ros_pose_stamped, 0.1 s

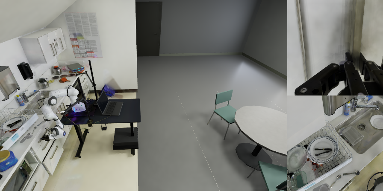R 380 452 -118, 97 -1 -25, -25 0 -97, 16. Camera -948 1936 1553, -5 -83 -56, -100 6 0
pose: {position: {x: 0.3799, y: 0.4521, z: -0.1178}, orientation: {x: -0.558, y: 0.561, z: -0.435, w: 0.430}}
gripper: {position: 0.0158}

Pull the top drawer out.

pose: {position: {x: 0.3060, y: 0.4531, z: -0.1178}, orientation: {x: -0.558, y: 0.561, z: -0.434, w: 0.430}}
gripper: {position: 0.0005}
